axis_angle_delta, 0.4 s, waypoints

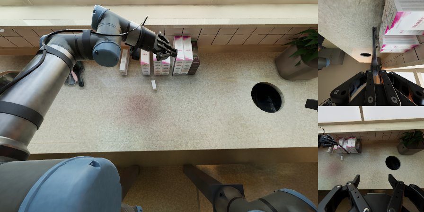R 374 -370 439, 52 1 -86, -1 -100 -2, 88. L 675 -41 256, -1 -85 -53, 100 0 -2, 17. Camera 289 40 728, 28 -2 -96, -2 -100 1

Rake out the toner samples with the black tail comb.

left position: 1.4 -0.1 -0.2; rotation: 0.04 -1.00 0.00 4.3; gripper: 0.0
